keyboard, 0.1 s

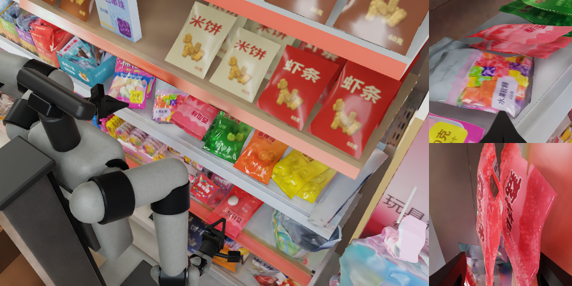R 34 1336 743, 46 5 89, -2 100 -4, 50. L -280 973 970, 94 21 27, 19 34 -92, 0. Camera 1365, 0 77 64, 100 0 0

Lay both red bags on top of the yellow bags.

R> a1
